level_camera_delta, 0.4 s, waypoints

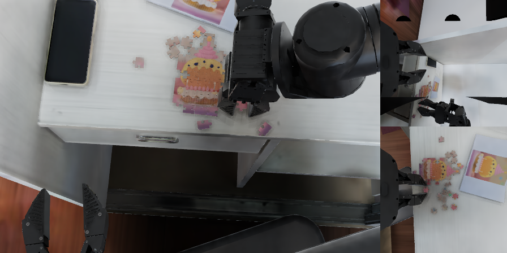R 89 781 235, 0 100 0, 100 0 -9, 26. L -171 655 69, -14 26 95, 99 2 14, 50. Camera 797, 0 97 25, 100 0 0

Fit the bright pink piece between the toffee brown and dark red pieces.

R494491500500500500475 L500500501500500500500
